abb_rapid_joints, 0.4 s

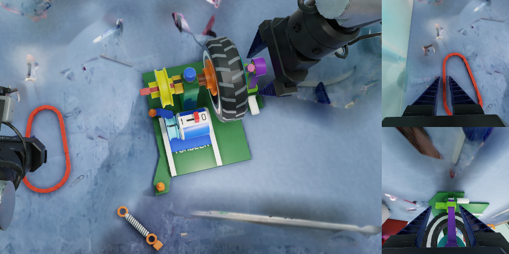R joints 88 -171 -83 -54 -133 63 0, 483 -153 56, -1 32 -95, -98 -21 -6, 74. L joints -1 15 8 -132 16 92 90, 367 289 20, 57 1 -82, -7 -100 -6, 25. Camera 155 -2 858, 27 -3 -96, -1 -100 3
T_ROB_R: MoveAbsJ [87.9,-171.2,-82.7,-53.7,-133.1,62.7,-0.1], vmax, fine, tool0;
T_ROB_R: g_MoveTo 73.6;
T_ROB_L: MoveAbsJ [-0.9,15.5,8.3,-132.2,15.5,91.5,89.8], vmax, fine, tool0;
T_ROB_L: g_MoveTo 25.4;

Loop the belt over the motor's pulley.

T_ROB_R: MoveAbsJ [84.4,-166.7,-83.2,-56.2,-133.7,66.9,0.3], vmax, fine, tool0;
T_ROB_R: g_MoveTo 74.3;
T_ROB_L: MoveAbsJ [-0.3,19.5,5.3,-129.8,16.5,88.2,85.9], vmax, fine, tool0;
T_ROB_L: g_MoveTo 21.9;
